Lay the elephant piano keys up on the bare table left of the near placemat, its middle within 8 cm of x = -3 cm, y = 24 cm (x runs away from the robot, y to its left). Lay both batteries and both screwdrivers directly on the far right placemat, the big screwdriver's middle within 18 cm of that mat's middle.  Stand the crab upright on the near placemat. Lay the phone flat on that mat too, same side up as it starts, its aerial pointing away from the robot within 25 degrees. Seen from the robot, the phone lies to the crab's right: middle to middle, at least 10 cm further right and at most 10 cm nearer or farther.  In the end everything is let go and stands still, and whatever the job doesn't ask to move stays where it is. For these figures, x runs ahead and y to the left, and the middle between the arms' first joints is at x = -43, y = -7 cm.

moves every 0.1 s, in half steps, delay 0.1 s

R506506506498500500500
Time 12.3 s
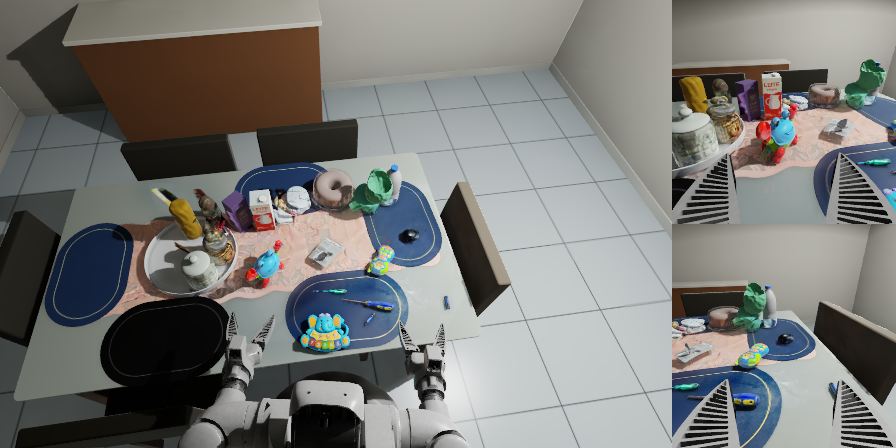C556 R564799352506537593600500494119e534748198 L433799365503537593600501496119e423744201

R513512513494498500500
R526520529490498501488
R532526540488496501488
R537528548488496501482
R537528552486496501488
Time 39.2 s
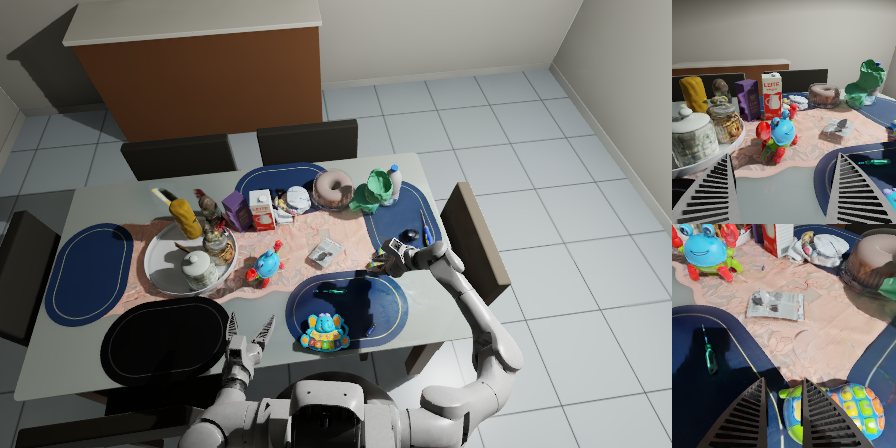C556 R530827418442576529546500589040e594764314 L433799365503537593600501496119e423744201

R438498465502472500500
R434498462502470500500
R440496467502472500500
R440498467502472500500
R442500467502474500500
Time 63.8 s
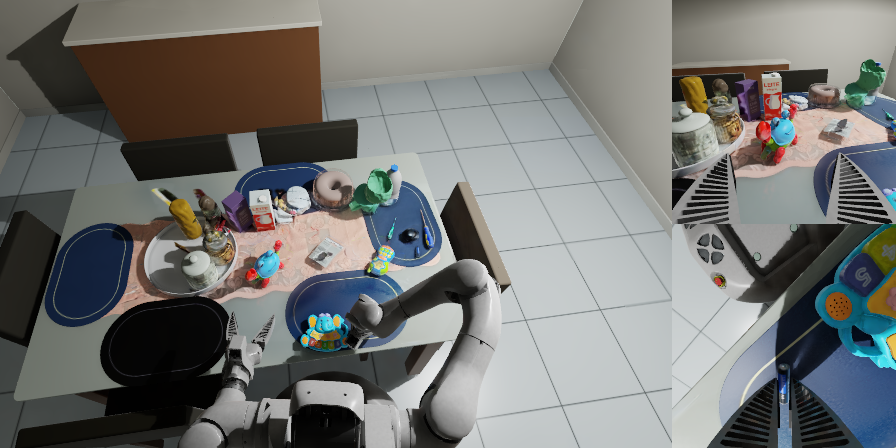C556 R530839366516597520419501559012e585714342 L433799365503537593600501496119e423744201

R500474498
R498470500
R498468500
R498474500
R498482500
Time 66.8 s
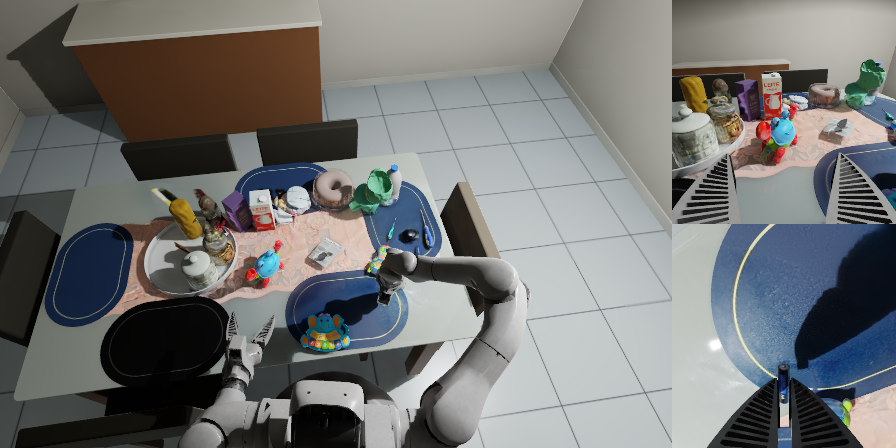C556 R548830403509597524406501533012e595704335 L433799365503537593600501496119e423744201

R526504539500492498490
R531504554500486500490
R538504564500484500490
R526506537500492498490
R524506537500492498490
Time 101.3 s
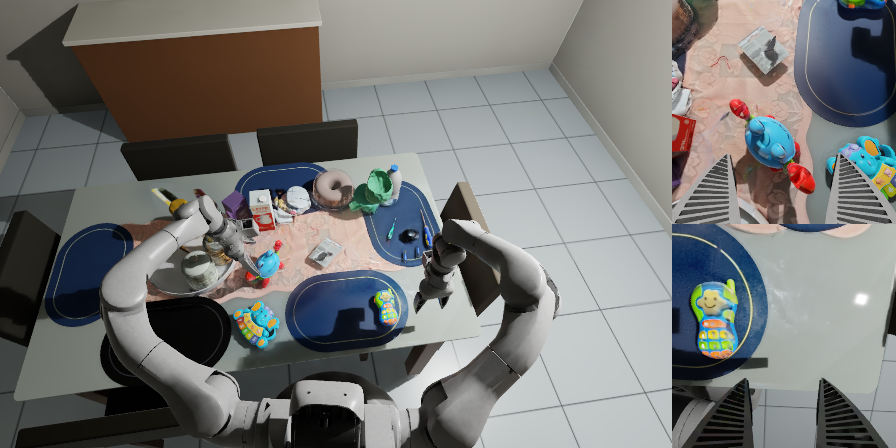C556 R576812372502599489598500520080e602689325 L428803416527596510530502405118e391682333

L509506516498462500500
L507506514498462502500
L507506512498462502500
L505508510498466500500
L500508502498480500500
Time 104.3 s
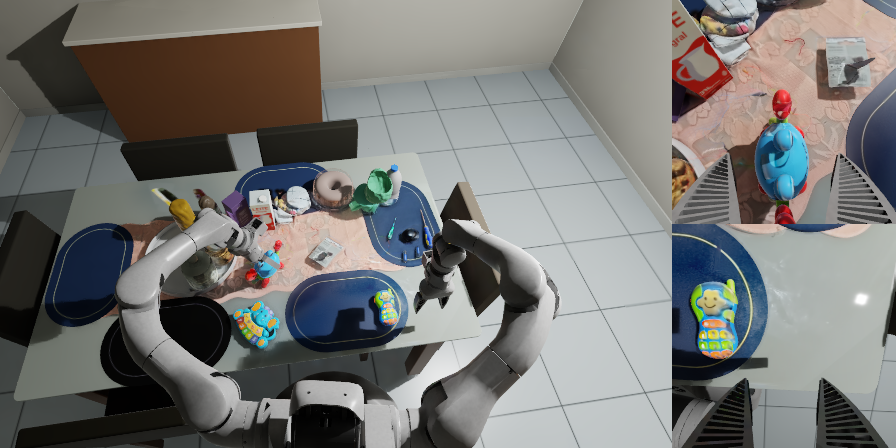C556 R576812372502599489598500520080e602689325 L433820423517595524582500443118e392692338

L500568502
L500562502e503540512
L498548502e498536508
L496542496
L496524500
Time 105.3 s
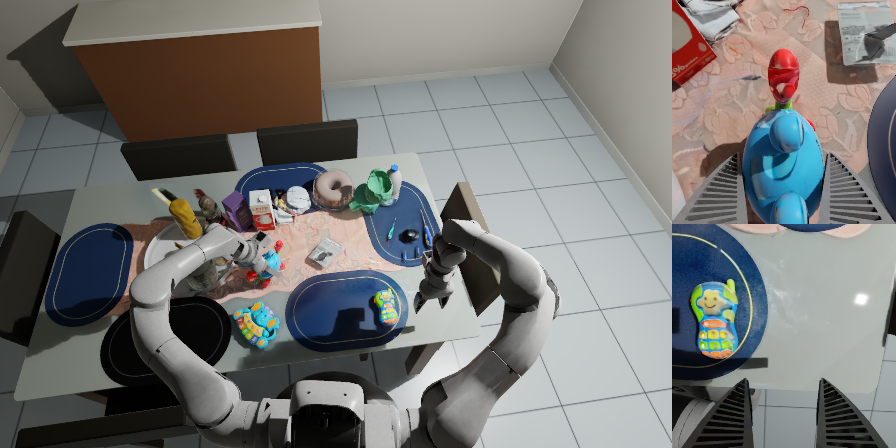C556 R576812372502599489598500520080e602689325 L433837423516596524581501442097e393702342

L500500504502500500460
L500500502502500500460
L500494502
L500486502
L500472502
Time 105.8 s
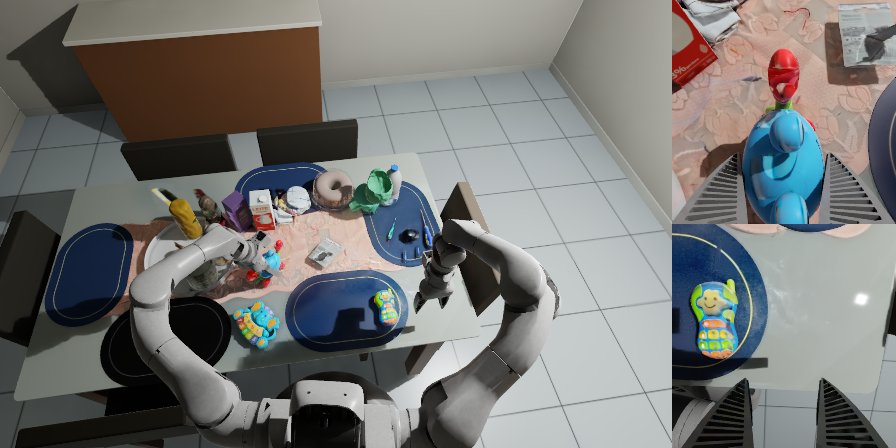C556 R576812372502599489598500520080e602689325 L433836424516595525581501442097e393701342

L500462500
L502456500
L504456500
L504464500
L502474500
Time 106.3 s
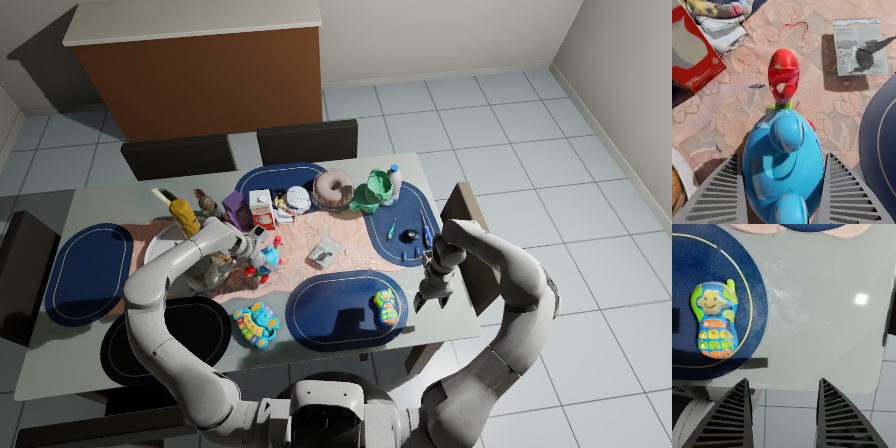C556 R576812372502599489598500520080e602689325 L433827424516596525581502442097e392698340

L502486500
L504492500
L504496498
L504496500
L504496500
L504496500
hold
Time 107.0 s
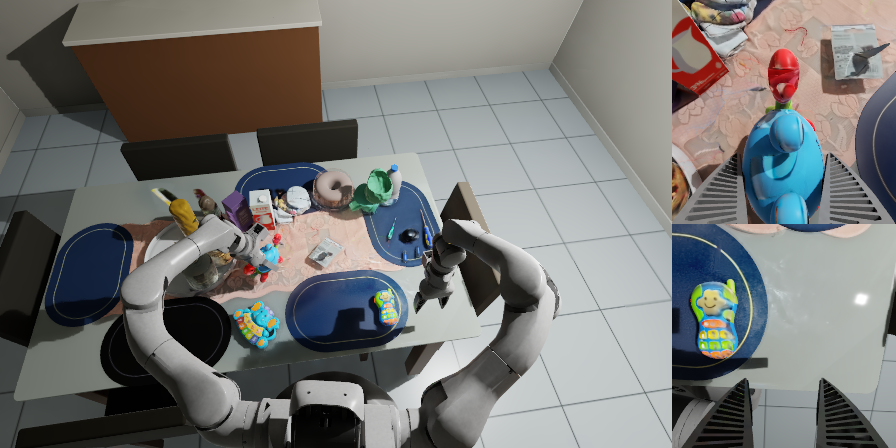C556 R576812372502599489598500520080e602689325 L433825424516595525581501442097e392696339

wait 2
L512500493
L523500485500504500490
L541500474498508500490
L554498465500508500490
L543498474500506500490
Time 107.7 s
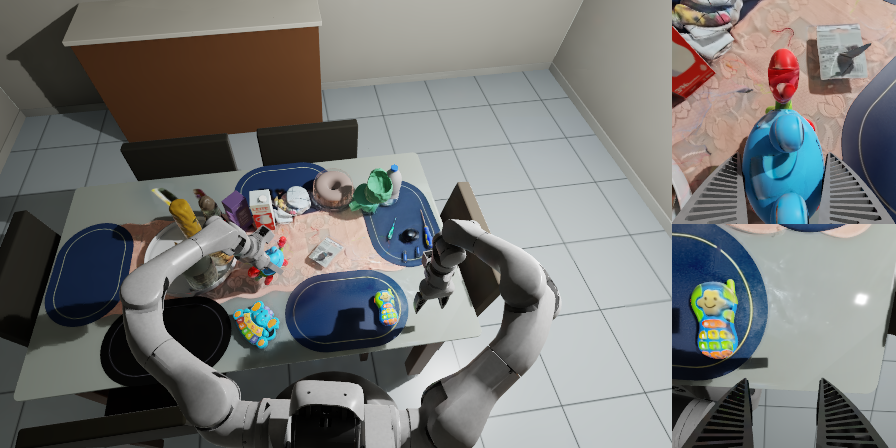C556 R576812372502599489598500520080e602689325 L441825419517596524579501439097e392696339

L541500474500506500490
L552498469500508500490
L564498460500510500490
L541500476500506500490e498512502
L543500476500506500490e498514502
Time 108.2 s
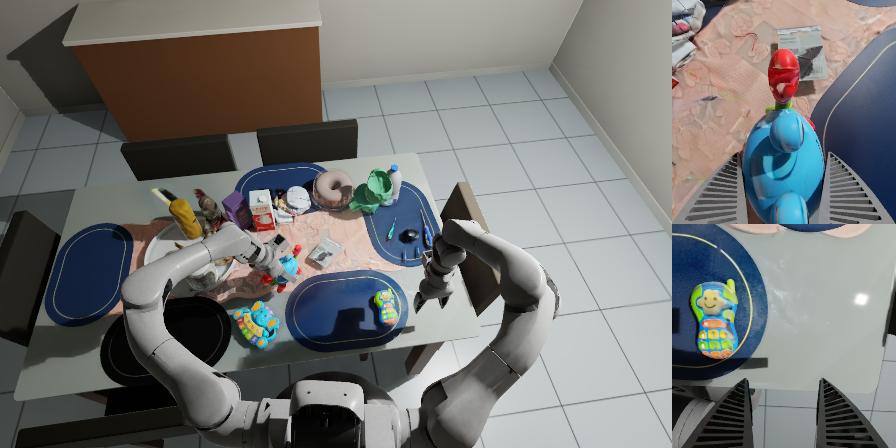C556 R576812372502599489598500520080e602689325 L454823412520595523575500434097e392696340

L546510459498508502490
L559506453498510500490
L541500474500506500490
L543500478500506500490
L556500471502508500490
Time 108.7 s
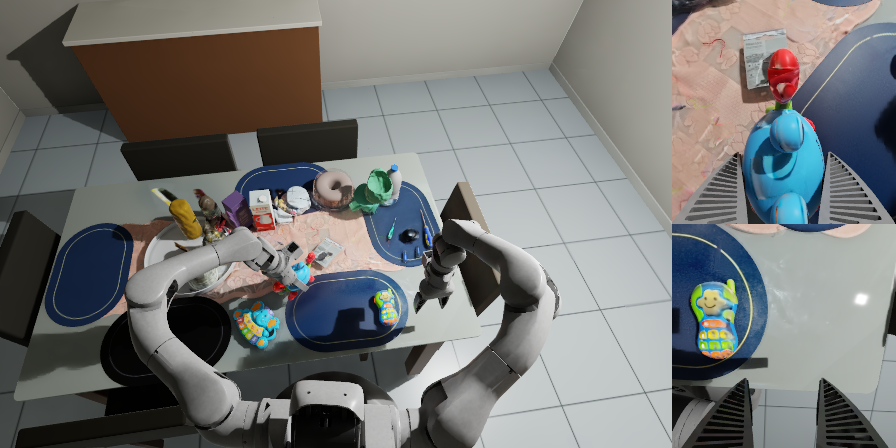C556 R576812372502599489598500520080e602689325 L464824404520596521572501430097e394697341

L568500462500510498490
L545500475500506498490
L543506478502506500490e511516511
L554514469500508500490e517522517
L548520463498508500490
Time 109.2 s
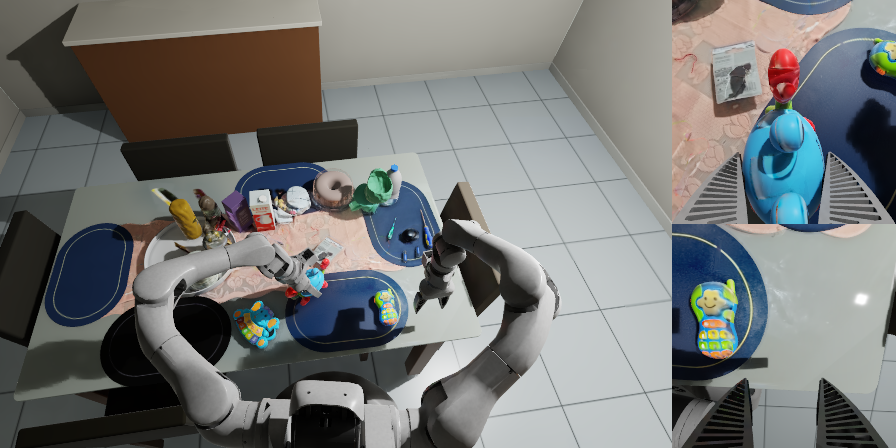C556 R576812372502599489598500520080e602689325 L478824396522595520567501426097e397699344

L535530474
L535538480500504500490
L521544485
L508542496
L502530502
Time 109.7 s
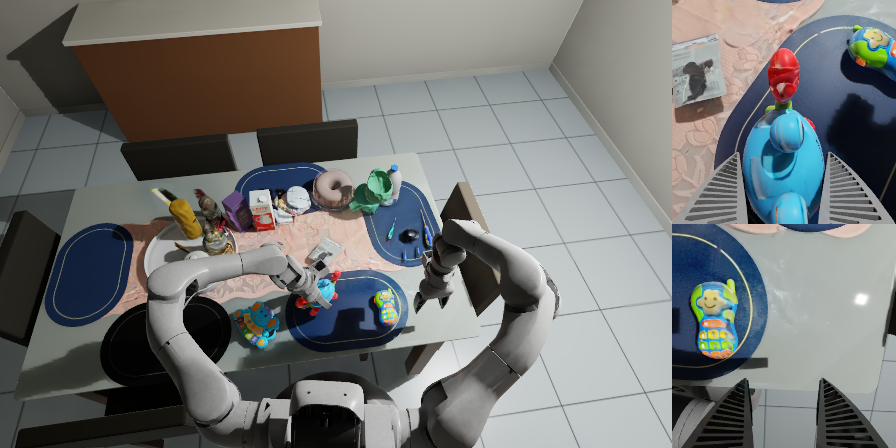C556 R576812372502599489598500520080e602689325 L483833392522596519564501423097e401703347

L502518500
L500508504500500498520
L500504504500500498520
L498502504502498500519
L498502504
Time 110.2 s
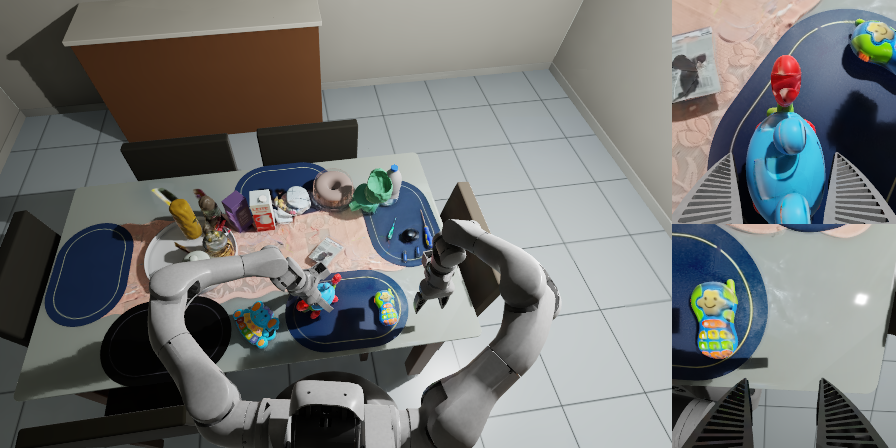C556 R576812372502599489598500520080e602689325 L484835392522596520564501423115e402705348

hold
hold
hold
L500490500
L500480500
L498454502
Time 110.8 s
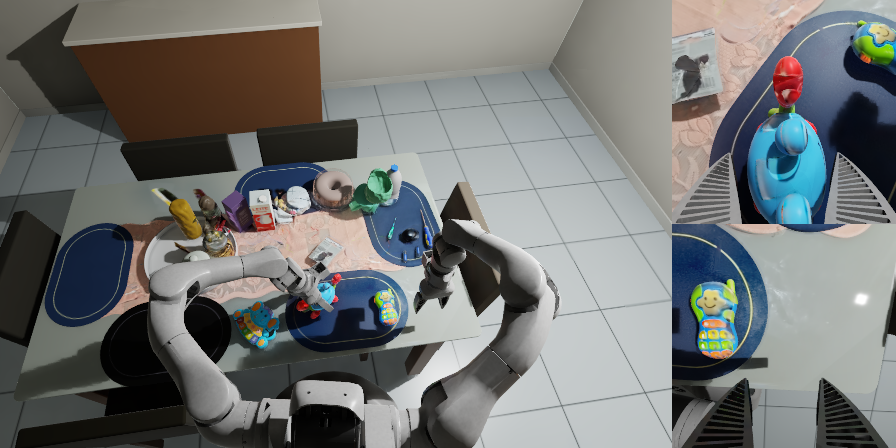C556 R576812372502599489598500520080e602689325 L484833392522595519565500424116e401704347

L498434502
L498416504e485468485
L496404504e485466483
L492418500
L494426504
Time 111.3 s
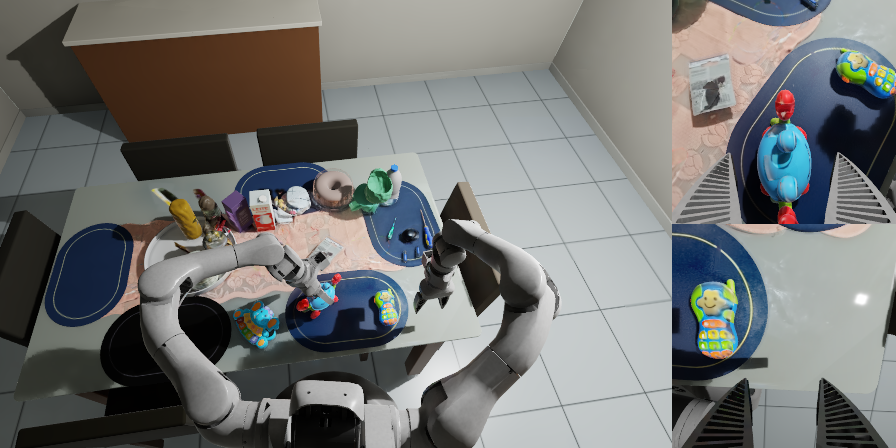C556 R576812372502599489598500520080e602689325 L484816391523596519565500424116e399697345

L496444504
L496462506
L496482504
L496492504
L496496502
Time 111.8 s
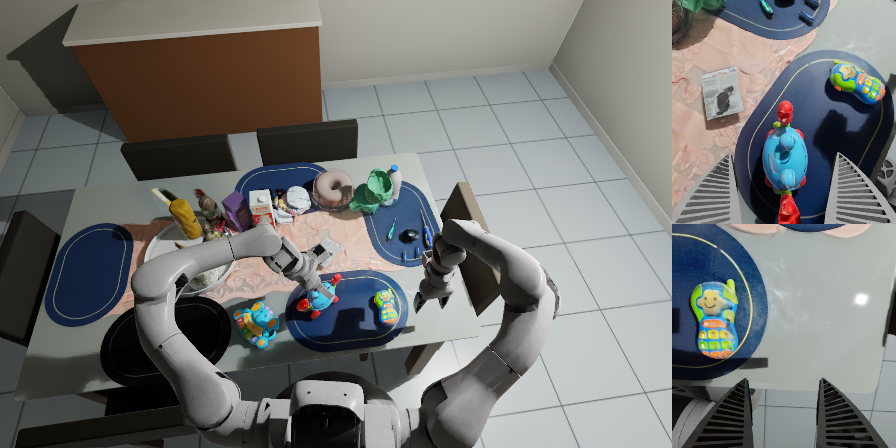C556 R576812372502599489598500520080e602689325 L484806392523595519564500423116e398691343

L496498500
L498498500
hold
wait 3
L488500497498496500500
L476498493496492502500
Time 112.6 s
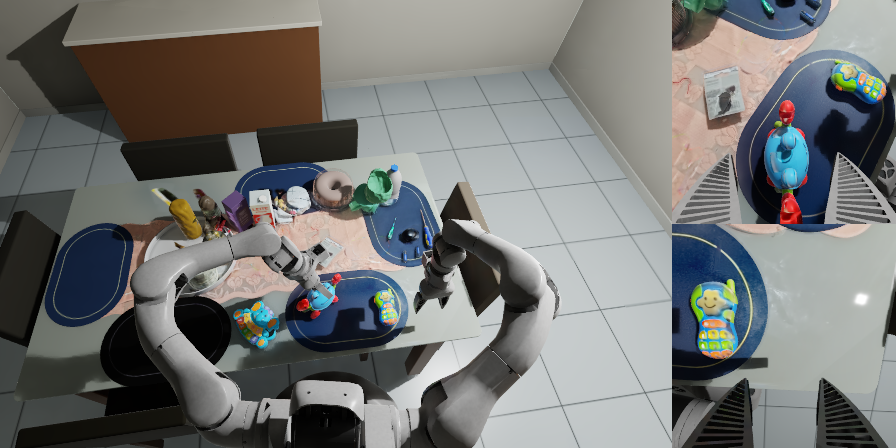C556 R576812372502599489598500520080e602689325 L483805392522596519565500424116e397691342

L451498489496486504500
L435496486496482506500
L454496493496486502500
L456492496496486502500
L439496487494482504500
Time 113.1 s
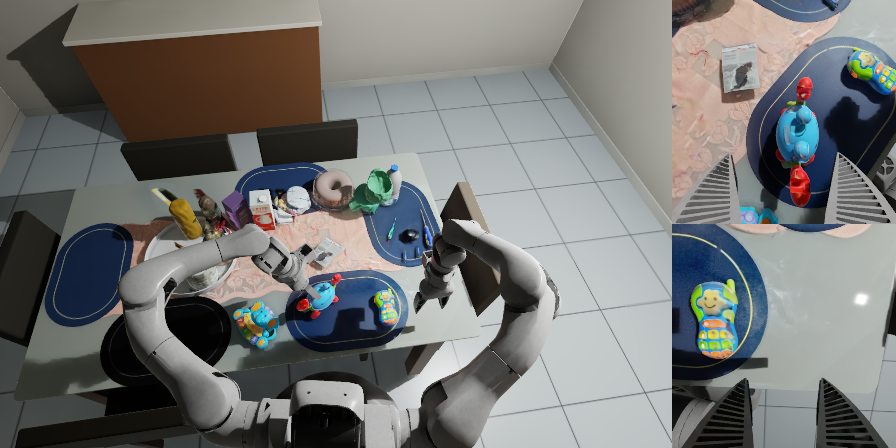C556 R576812372502599489598500520080e602689325 L472805389517597518573500432116e393690338

L433494488496480504500
L458494492498486502500
L468494496498488502500e491482482
L466496494498490502500e493480484
L472488502500490502500
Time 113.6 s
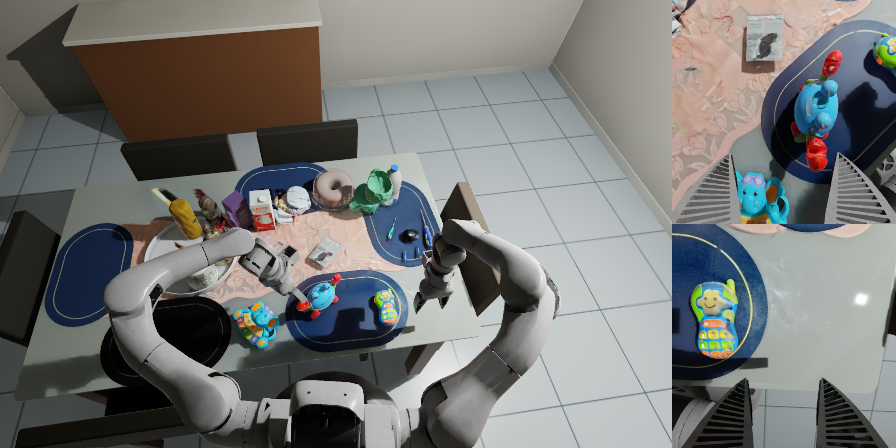C556 R576812372502599489598500520080e602689325 L458804385510598515582500443116e388687333

L478492499500492500500
L480498501500494500500
L484500499498494502500e502486494
L488500497e506480496
L494492506502496500500
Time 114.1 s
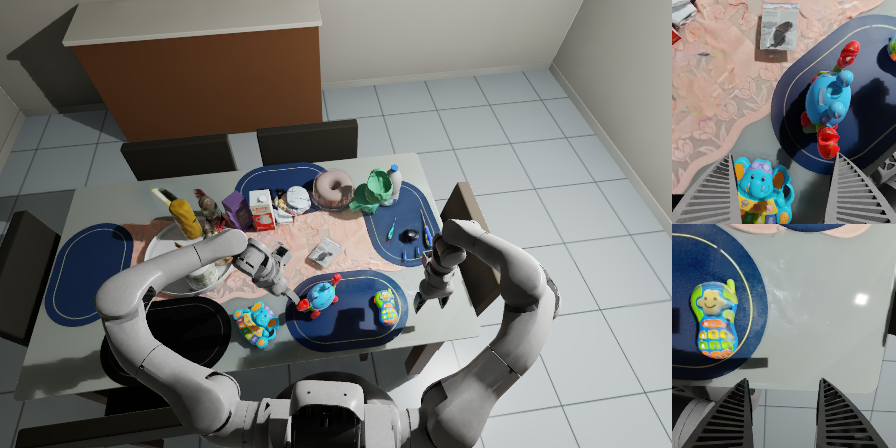C556 R576812372502599489598500520080e602689325 L453804383508599514585500447116e386685330

L492494504
L490498501500496500500
L490500499
L490500499500496500500e506482496
L494502498e508482498
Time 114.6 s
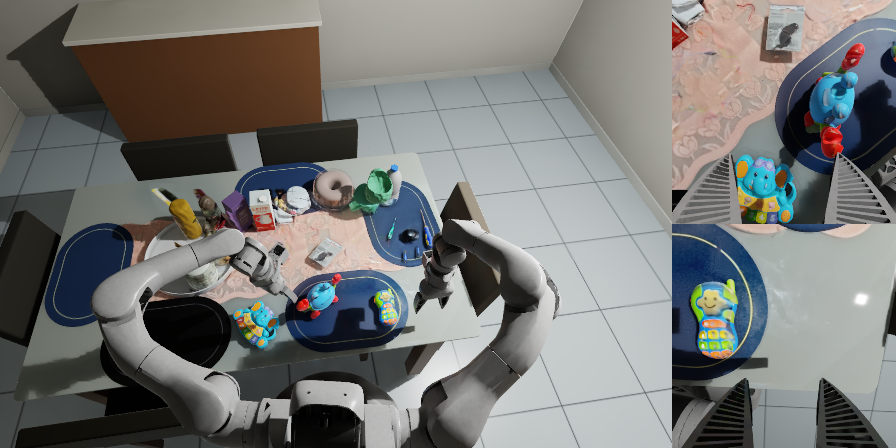C556 R576812372502599489598500520080e602689325 L451804383508599513586500449116e386684329

L505490512
L502496506
L502500504
hold
hold
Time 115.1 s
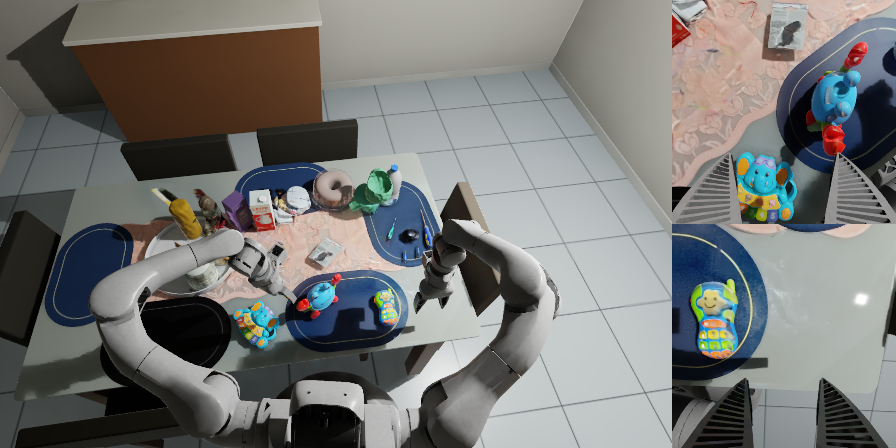C556 R576812372502599489598500520080e602689325 L451803383508599514587501450116e386681328

hold
hold
hold
hold
hold
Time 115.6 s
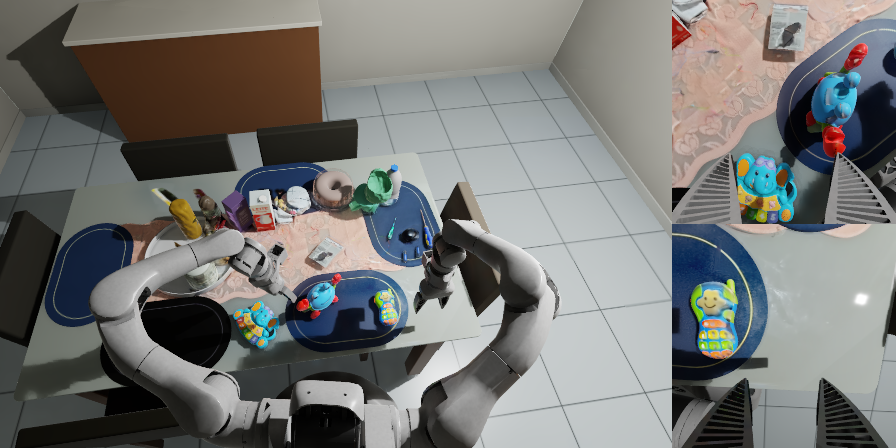C556 R576812372502599489598500520080e602689325 L451803384508599515587501450116e387681328

hold
hold
hold
hold
hold
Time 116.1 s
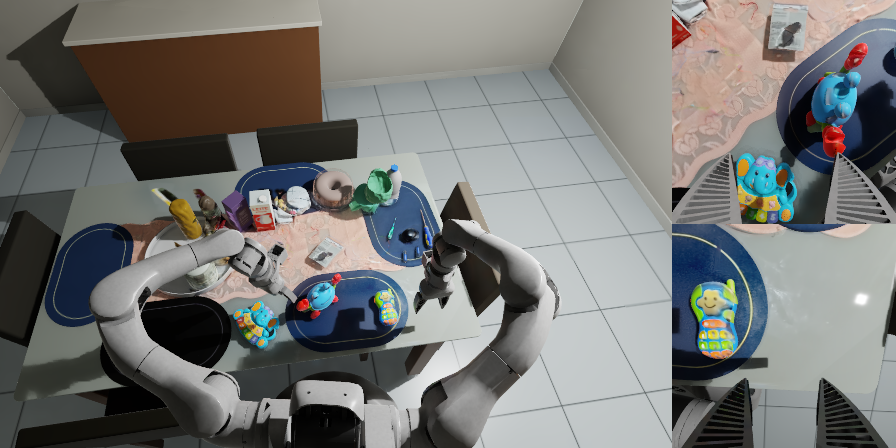C556 R576812372502599489598500520080e602689325 L451803384508599515587501450116e387681328

hold
hold
hold
hold
hold
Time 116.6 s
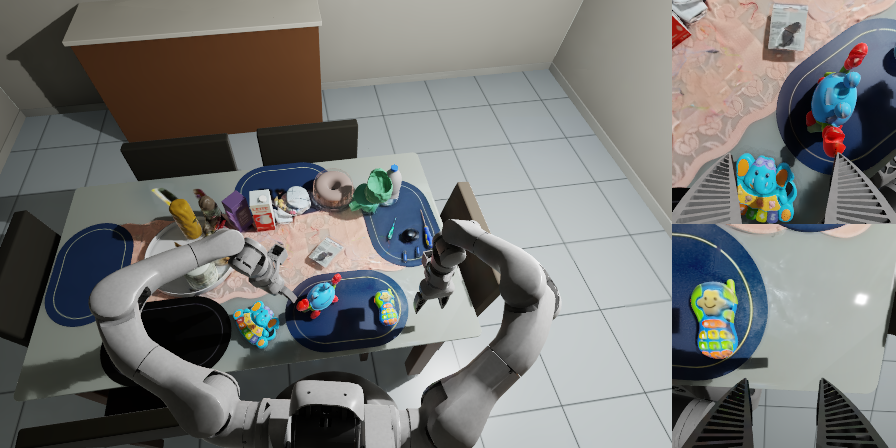C556 R576812372502599489598500520080e602689325 L451803384508599515587501450116e387681328

done
